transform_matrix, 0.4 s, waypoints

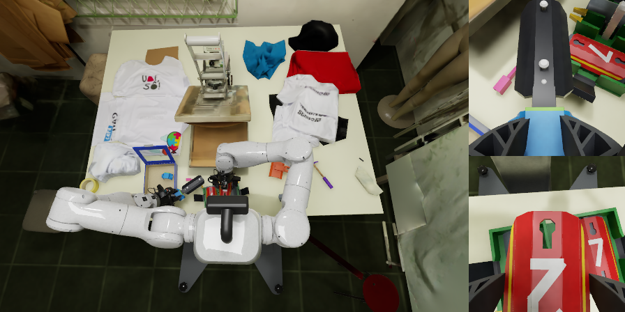R 214 35 151, -38 3 -92, 3 100 2, 64. L 175 280 133, 35 -45 -82, -79 -61 0, 30. Camera -15 -31 1343, 32 2 -95, 2 -100 -1
right matrix: -0.923 0.031 -0.384 0.214 0.022 0.999 0.028 0.035 0.384 0.017 -0.923 0.151; gripper: 0.064
left matrix: 0.505 -0.789 0.350 0.175 -0.649 -0.614 -0.448 0.280 0.568 0.000 -0.823 0.133; gripper: 0.030

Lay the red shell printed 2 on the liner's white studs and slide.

right matrix: -0.915 0.111 -0.387 0.219 0.090 0.993 0.072 0.053 0.392 0.031 -0.919 0.172; gripper: 0.062
left matrix: 0.504 -0.790 0.350 0.175 -0.648 -0.614 -0.451 0.279 0.571 0.000 -0.821 0.134; gripper: 0.000
